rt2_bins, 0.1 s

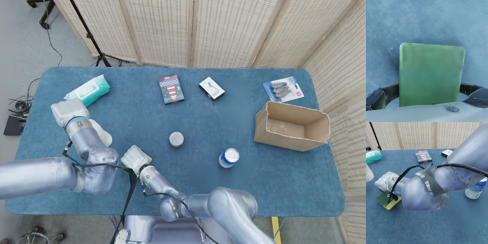R 359 167 28, -14 9 -99, 56 83 0, 57, tips -11 95 114, -24 144 132, -26 82 77, -42 82 68, -57 81 56. L 450 301 255, 0 0 -100, 85 53 0, 36, tips 7 96 114, 24 128 139, 34 78 102, 40 80 69, 56 80 59. Camera 226 -22 854, 37 0 -93, 2 -100 1

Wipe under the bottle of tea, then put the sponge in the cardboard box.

0 124 129 128 128 128 128 224 128 128 128 128 128 128 128 128 128 128 128 128 128 128 128 128 128 128 128 128 128 255 128 128 128 128 128 128 128 128 128 128 128 128 128 128 128
